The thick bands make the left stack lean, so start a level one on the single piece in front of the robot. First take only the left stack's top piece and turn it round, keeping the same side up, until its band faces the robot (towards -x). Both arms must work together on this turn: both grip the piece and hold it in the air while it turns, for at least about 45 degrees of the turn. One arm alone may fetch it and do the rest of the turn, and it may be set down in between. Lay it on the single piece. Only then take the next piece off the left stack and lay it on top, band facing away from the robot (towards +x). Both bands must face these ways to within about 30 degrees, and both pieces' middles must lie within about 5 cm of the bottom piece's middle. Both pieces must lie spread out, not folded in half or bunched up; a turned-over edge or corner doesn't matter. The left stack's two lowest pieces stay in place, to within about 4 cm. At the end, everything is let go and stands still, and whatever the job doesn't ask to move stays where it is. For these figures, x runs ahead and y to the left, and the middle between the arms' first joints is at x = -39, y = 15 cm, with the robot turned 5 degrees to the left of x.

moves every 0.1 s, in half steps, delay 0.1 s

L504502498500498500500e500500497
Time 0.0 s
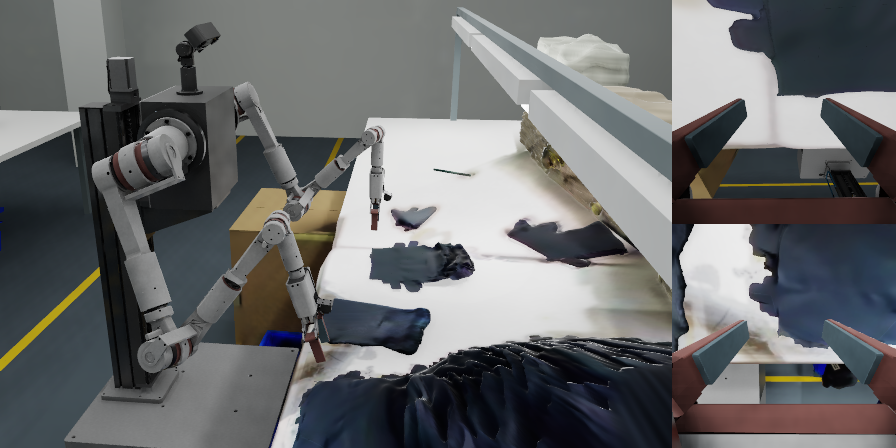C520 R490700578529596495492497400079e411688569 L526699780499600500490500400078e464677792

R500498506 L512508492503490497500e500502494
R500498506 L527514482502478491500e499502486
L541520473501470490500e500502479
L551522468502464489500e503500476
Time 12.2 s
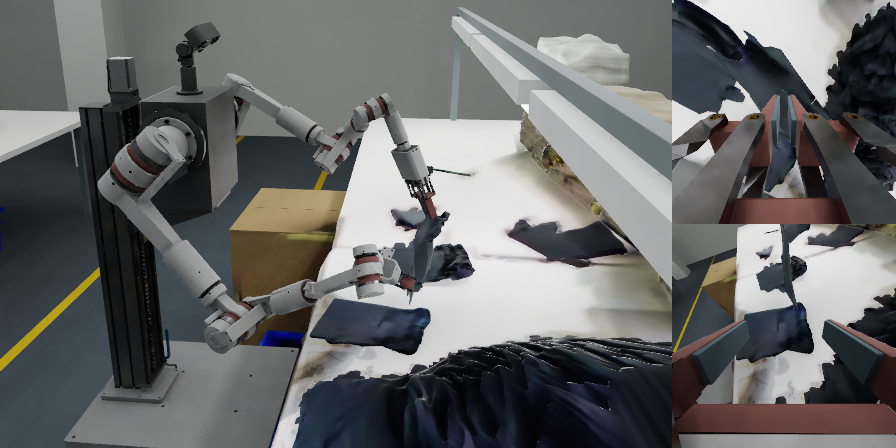C520 R526667606520556581592518465079e448673574 L558651674539592502547481414009e499616745

hold
hold
hold
hold
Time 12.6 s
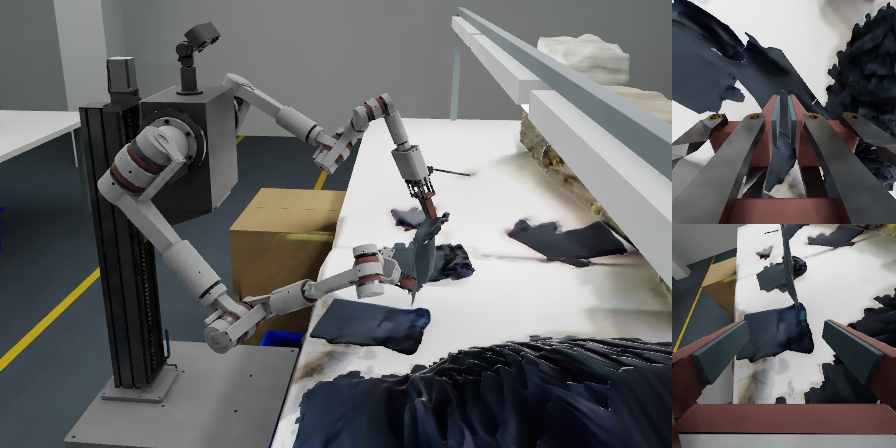C520 R526667606520556581592518465079e448673574 L558651674539592502547481414009e499616745

hold
hold
hold
hold
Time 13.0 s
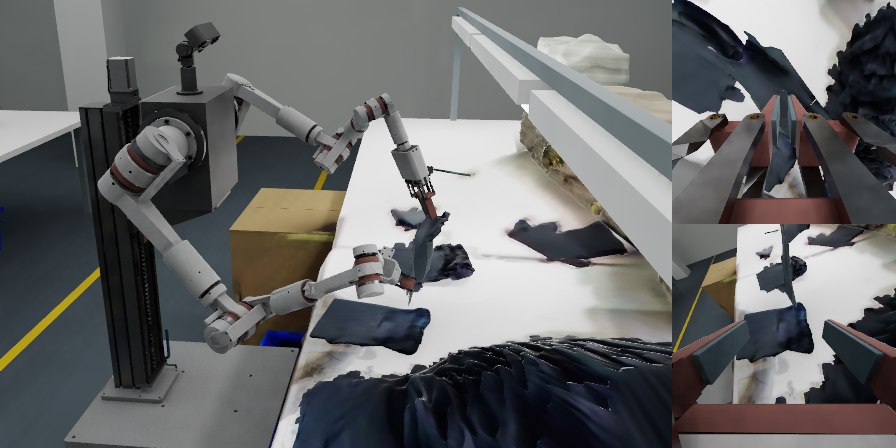C520 R526667606520556581592518465079e448673574 L558651674539592502547481414009e499616745

hold
hold
hold
hold
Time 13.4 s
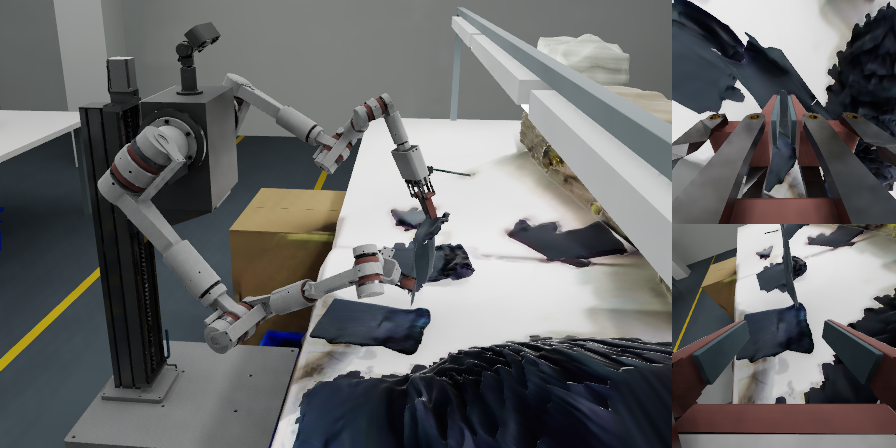C520 R526667606520556581592518465079e448673574 L558651674539592502547481414009e499616745

hold
hold
hold
hold
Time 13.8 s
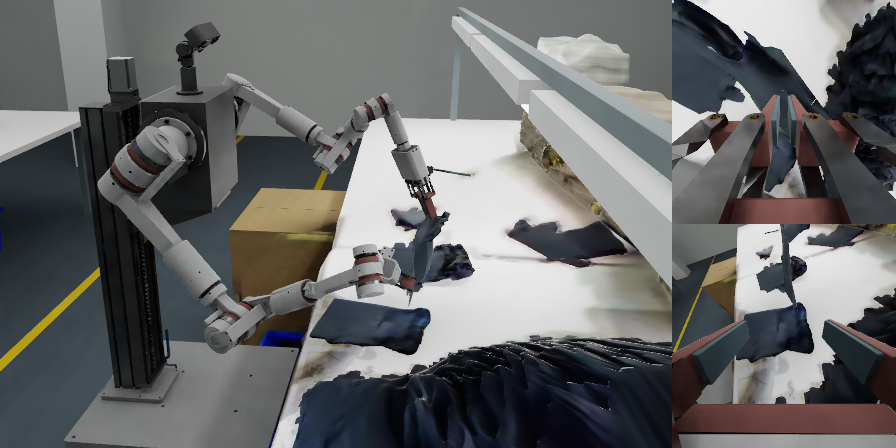C520 R526667606520556581592518465079e448673574 L558651674539592502547481414009e499616745

hold
hold
hold
hold
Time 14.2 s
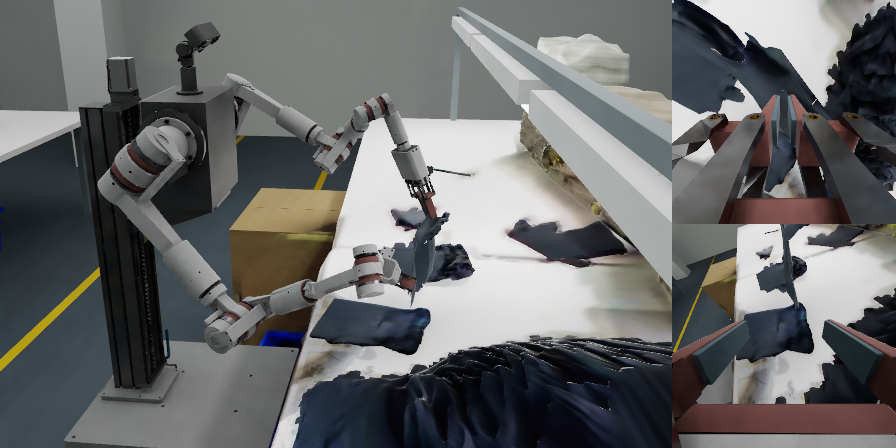C520 R526667606520556581592518465079e448673574 L558651674539592502547481414009e499616745

hold
hold
hold
hold
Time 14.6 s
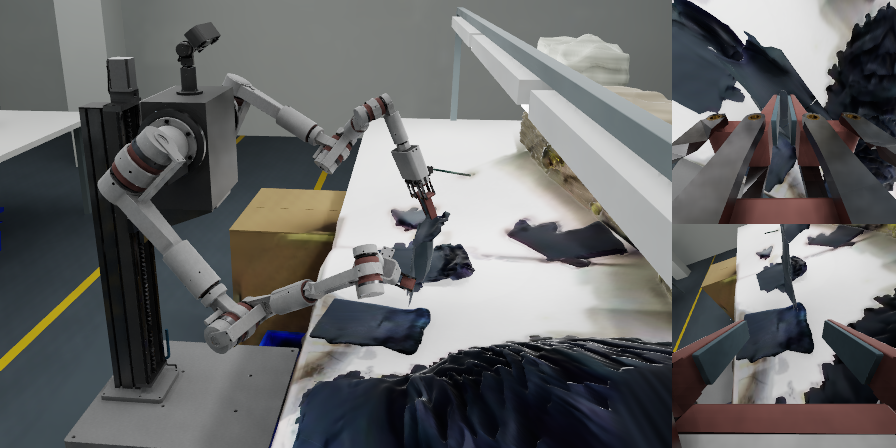C520 R526667606520556581592518465079e448673574 L558651674539592502547481414009e499616745

hold
hold
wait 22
R528506555503500500500e509502535
R582514683508502500500e525504609
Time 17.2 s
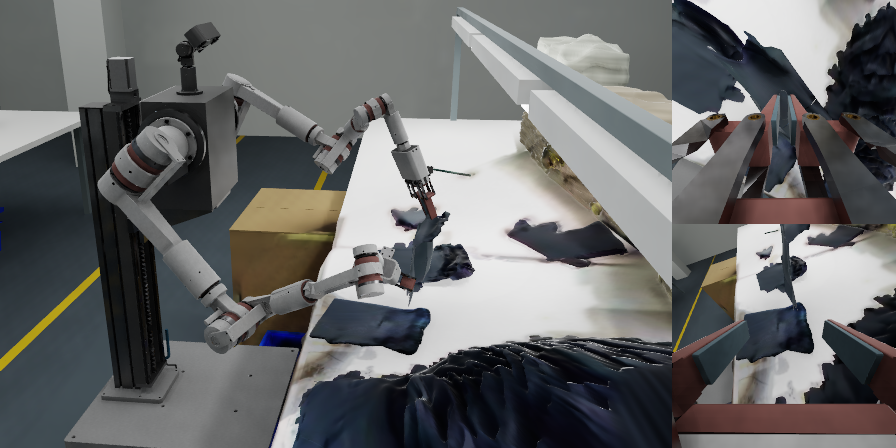C520 R529667610521555581592518465079e449673580 L558651674539592502547481414009e499616745

R600508780511500497500e528500663
R561496739510498495500e515494635
R518492608e506496559
R501498520
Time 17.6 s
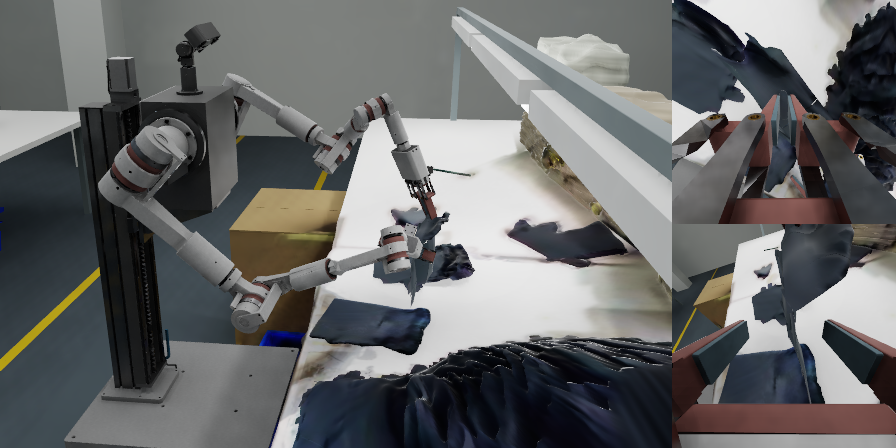C520 R543668654522549584592518465079e452673601 L558651674539592502547481414009e499616745

hold
hold
hold
R500500500500500500460
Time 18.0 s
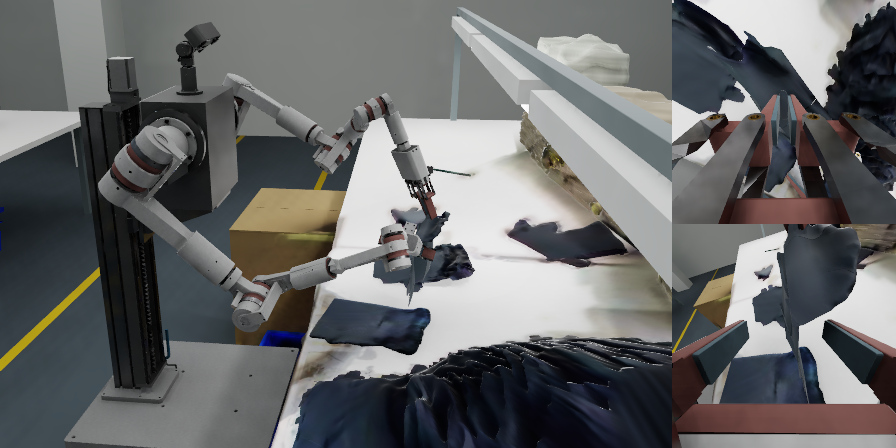C520 R543668654522549584592518465079e452673601 L558651674539592502547481414009e499616745

R500500500500500500460
R500500500500500500460
R500500500500500500460
R500500500500500500467
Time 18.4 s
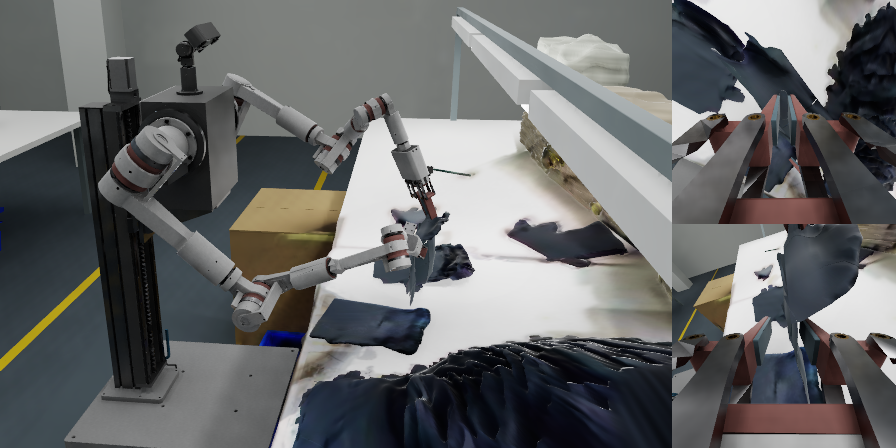C520 R543668654522549584592518465014e452673601 L558651674539592502547481414009e499616745

R500500500499500499482
R499502499500500500492
R500500500500500500492
R500500500499500499492
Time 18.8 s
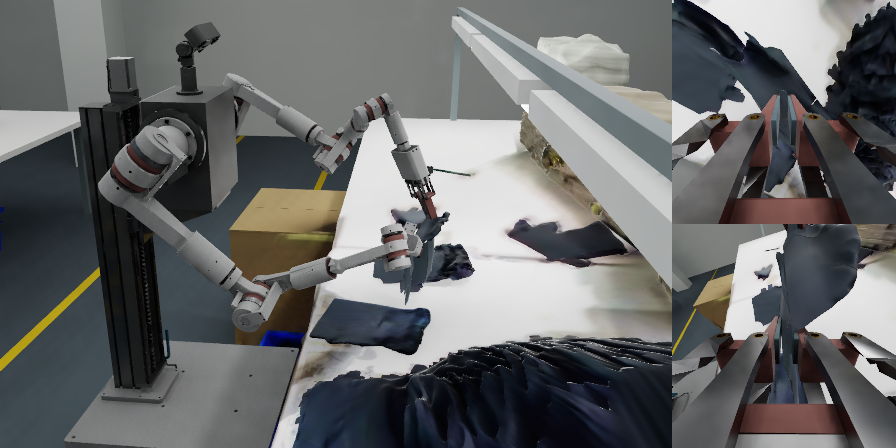C520 R543668654522549584592518465009e452673601 L558651674539592502547481414009e499616745

hold
hold
hold
hold
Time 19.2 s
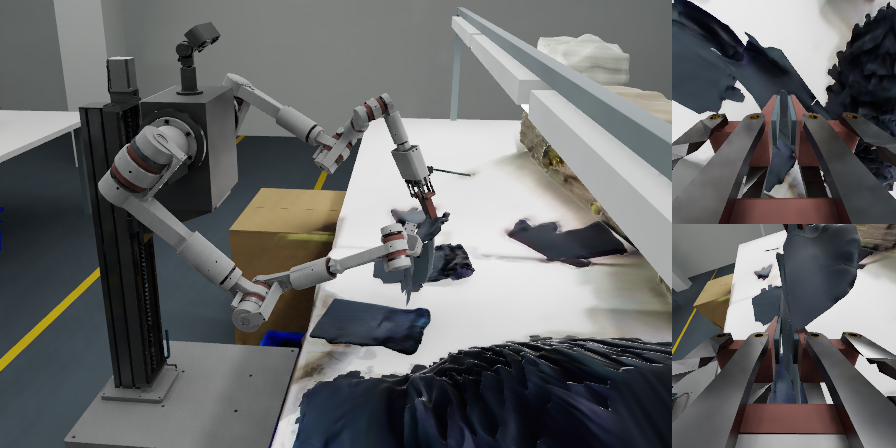C520 R543668654522549584592518465009e451673602 L558651674539592502547481414009e499616745

R497500503500510500492 L503498497500512500492
R495500506500520500492 L508500494500522500492
R491502510500528500492 L512500492500528500492
R489502512500534500492 L514500491500534500492
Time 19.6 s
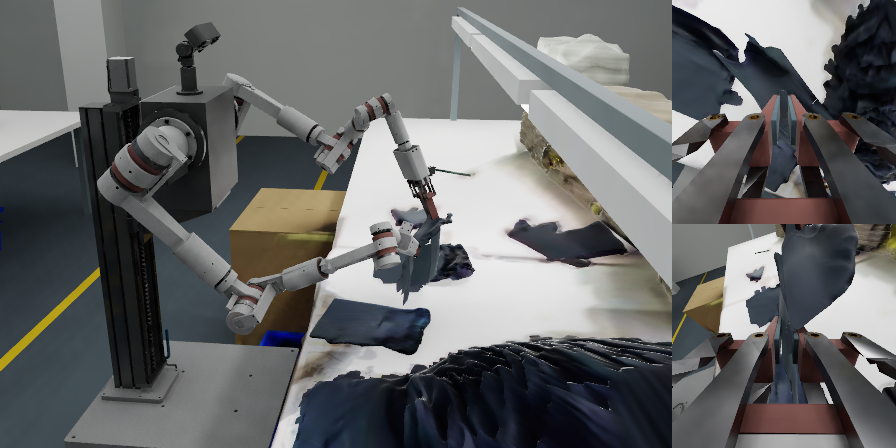C520 R543668654535550580586517452009e445677606 L560651673539592496534481408009e500617748

R487502515500536500492 L514500491500536500492e502512515
R487500518500536500492 L512500490500536500492e502512513
R487502518500534500492e433528529 L511502485499534501492
R488502516500534500492e434526522 L512500487500534500492
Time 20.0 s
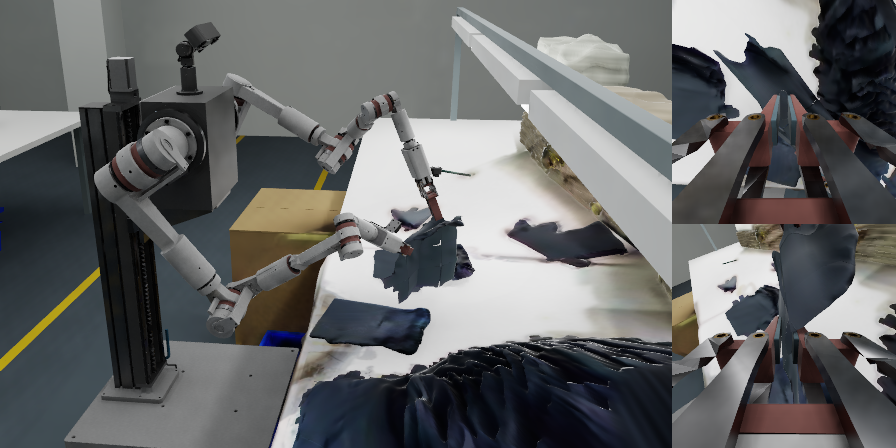C520 R541668657558550565566517427009e429684616 L563651669536592484503481402009e501617752

R490502517500534500492 L509498487500534500492
R492502517500532500492 L506500487500532500492
R492500515500520500492e469512499 L504500493500520500492
R494500513500518500492e478512483 L503500494500518500492
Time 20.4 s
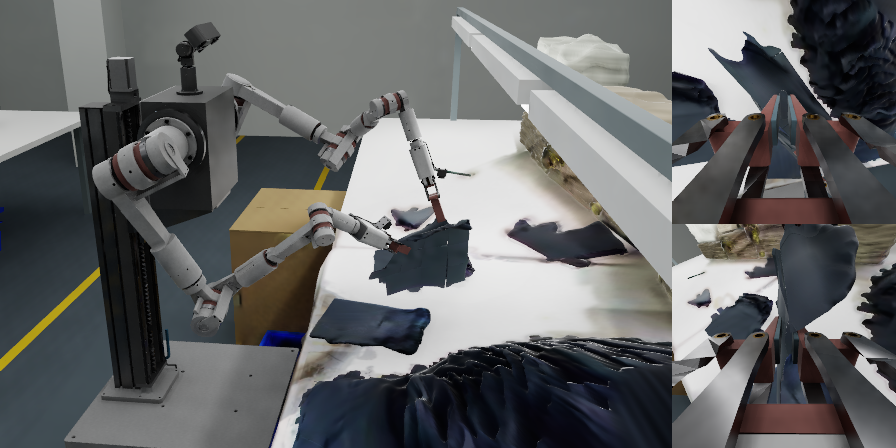C520 R539668661569550553551518416009e420687621 L564651667532592477484482403009e502616754

R498504509497522500492 L504500490500524500492
R495500514500522500492 L505500491500522500492
R496498510501512499492e492508485 L503498494500510500492e498504496
R496500510500510500492e501510469 L501500496500510500492
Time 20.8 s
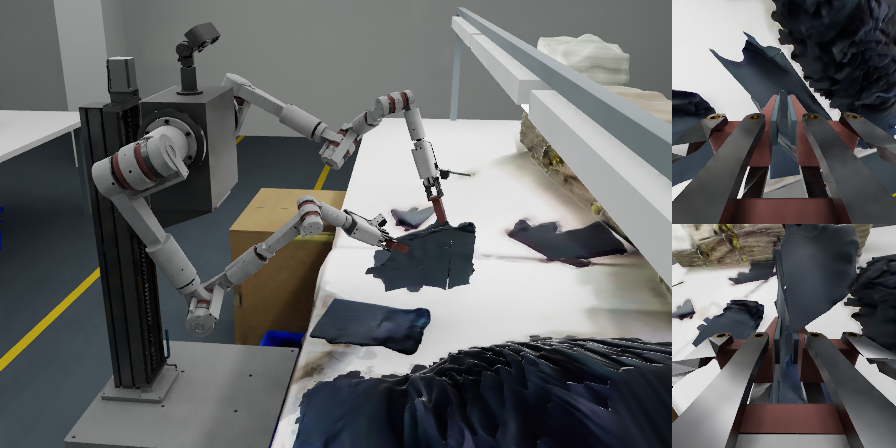C520 R540668662577550540537518409009e415688623 L564650665528592472469482407009e502615755

R500504503497516500492 L500500492499518501492
R498500511500514500492 L501500493500516500492
R499500510500514500492e498502496 L501498493500514500492
R499498507500510500492e509504476 L500500494500512500492
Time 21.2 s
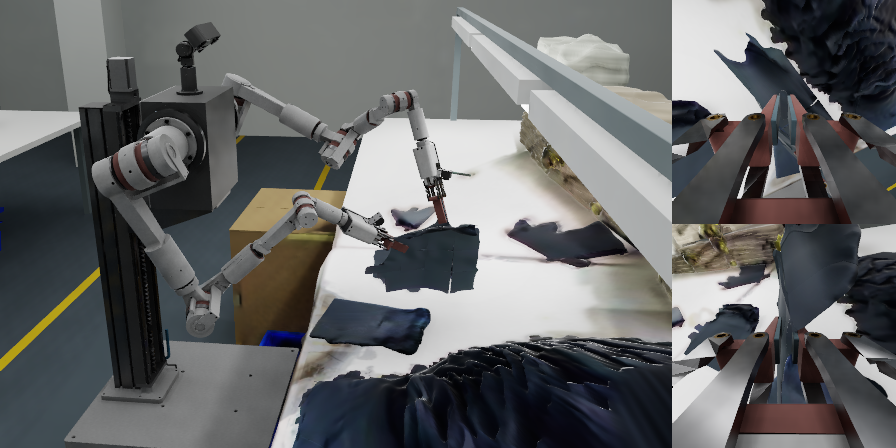C520 R539668663580550532527518405009e414689622 L564651664525592469459481411009e502615754

R499498504499508499492 L501500496500510500492
R502498504500512500492 L501500496500510500492
R499500507500510500492e508500491 L501500496500510500492
R499500507500508500492e515502478 L498500496500510500492
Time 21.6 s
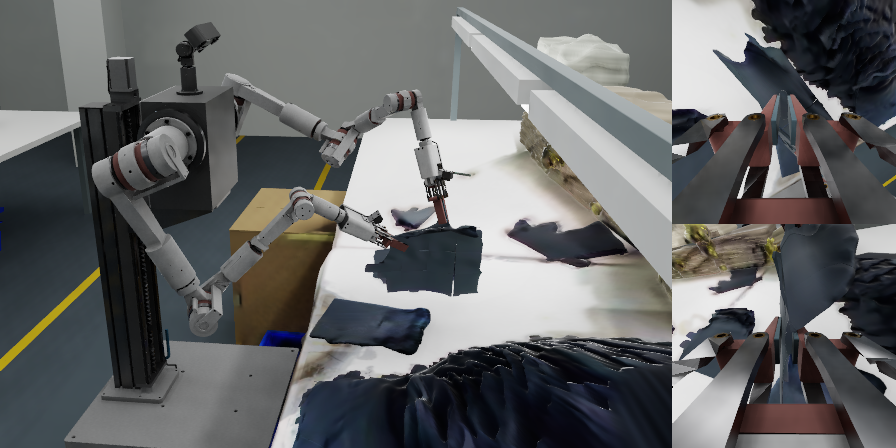C520 R539668664583550525518517403009e414689621 L564651662522592467451481415009e502613754

R500500503499508499492 L500498497500508500492
R500498506500510500492 L501498496500508500492
R500498506500510500492e515498492 L501500496500508500492
R499498507500506500492e522500476 L500500497500508500492
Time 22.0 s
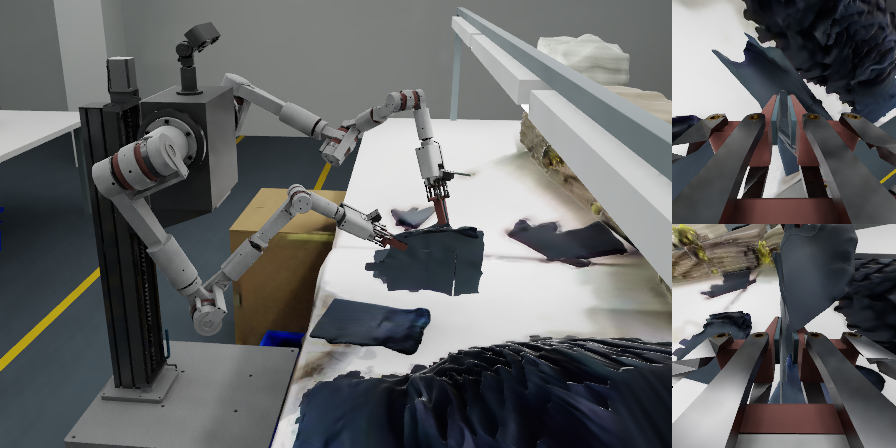C520 R539668665585550519511517402009e416689621 L564651662520592466445481418009e503612754

R502498504499506499492 L500500497500508500492
R502498504501508499492 L501500496500508500492
R500500506500508500492e515498495 L500500494500508500492
R500500506500508500492e522496488 L498500496500508500492
